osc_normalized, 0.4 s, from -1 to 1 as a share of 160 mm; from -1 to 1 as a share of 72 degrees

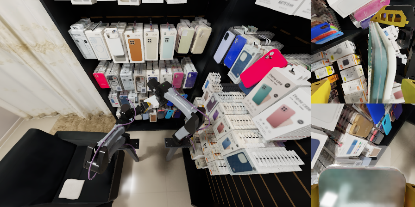R 271 -74 564, 53 -12 -84, -76 -51 -41, 80. L 214 21 540, 51 -86 0, -33 -20 92, 74. Camera -256 -7 1181, 61 -3 -80, -4 -100 2

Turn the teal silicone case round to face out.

[0.000, 0.000, 0.000, 0.000, 0.000, 0.000, -0.50, 0.000, -0.003, -0.003, -0.002, 0.002, -0.002, -0.02]
